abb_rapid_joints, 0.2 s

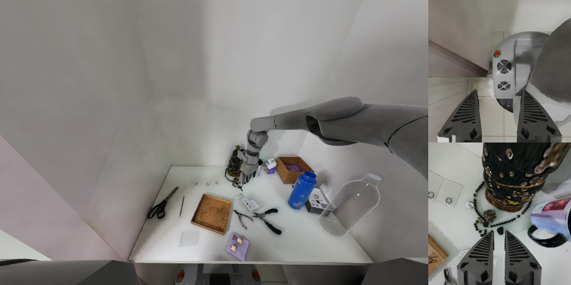R joints 23 -23 -122 -59 115 -61 -6, 441 -171 23, 7 4 -100, 47 -88 0, 30. L joints 119 -1 0 -107 0 48 1, -53 224 -292, 18 0 -98, 0 -100 0, 119. Base. Camera -114 23 631, 87 0 -50, 0 -100 0
T_ROB_R: MoveAbsJ [22.7,-22.6,-121.6,-58.6,115.5,-61.1,-5.6], vmax, fine, tool0;
T_ROB_R: g_MoveTo 30.1;
T_ROB_L: MoveAbsJ [118.6,-0.7,0.4,-106.7,0.3,47.7,0.6], vmax, fine, tool0;
T_ROB_L: g_MoveTo 119.1;
Set_base [0.0,0.0,0.0];

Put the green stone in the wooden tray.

T_ROB_R: MoveAbsJ [22.6,-22.2,-121.6,-58.0,115.3,-60.8,-5.2], vmax, fine, tool0;
T_ROB_R: g_MoveTo 29.6;
Set_base [-0.3,-0.2,0.0];
